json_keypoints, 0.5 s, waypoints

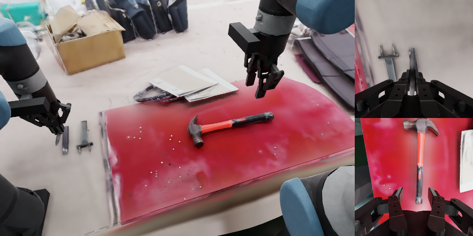R 298 -196 162, 0 0 -100, 96 28 0, 45. L 244 352 51, 0 0 -100, -21 98 -1, 7. Camera -174 -13 534, 69 3 -72, 3 -100 -2
{"right": {"points": [298.9, -195.9, 282.3, 267.1, -204.7, 162.4, 329.7, -186.6, 162.2]}, "left": {"points": [243.5, 352.7, 171.3, 241.2, 365.5, 51.3, 247.0, 338.9, 51.4]}}

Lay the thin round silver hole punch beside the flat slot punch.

{"right": {"points": [298.9, -195.9, 282.3, 267.0, -204.7, 162.4, 329.8, -186.7, 162.2]}, "left": {"points": [247.1, 415.6, 122.2, 243.8, 424.9, 2.2, 250.4, 406.0, 2.2]}}
